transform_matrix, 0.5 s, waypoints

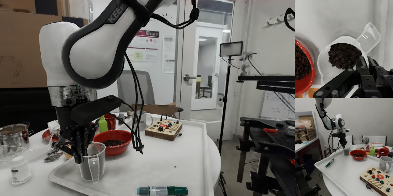R 651 222 82, 0 -9 -100, 0 100 -9, 4. Camera 335 482 322, 40 -90 -18, -92 -40 1
matrix: -1.000 0.001 -0.003 0.651 0.001 0.996 -0.090 0.222 0.003 -0.090 -0.996 0.082; gripper: 0.004

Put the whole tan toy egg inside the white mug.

matrix: -1.000 -0.012 -0.001 0.652 -0.012 0.996 -0.086 0.220 0.002 -0.086 -0.996 0.080; gripper: 0.060
